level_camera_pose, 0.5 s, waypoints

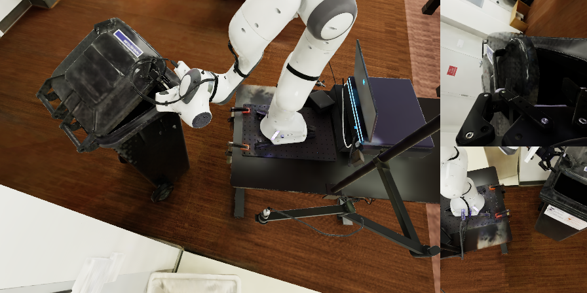R -238 745 672, -55 30 78, 51 86 3, 79. Camera 1058, 1 90 44, 100 -1 0
R441686418445530578551586503079

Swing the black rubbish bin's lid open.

R423649406434503575550577541043
